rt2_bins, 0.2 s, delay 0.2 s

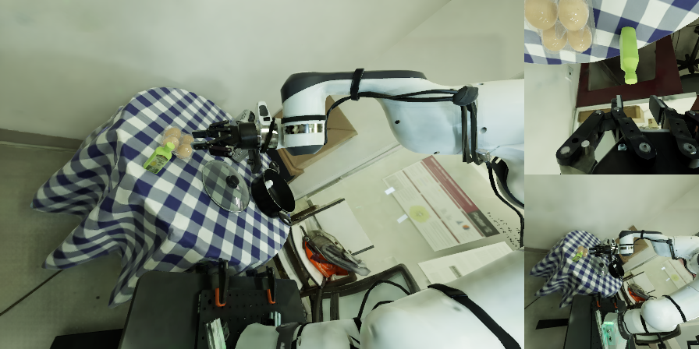R 466 284 173, -3 70 -71, -100 -4 0, 42. Camera 74 422 461, 64 -63 -45, -15 -67 73

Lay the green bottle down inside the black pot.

0 127 136 118 128 128 128 133
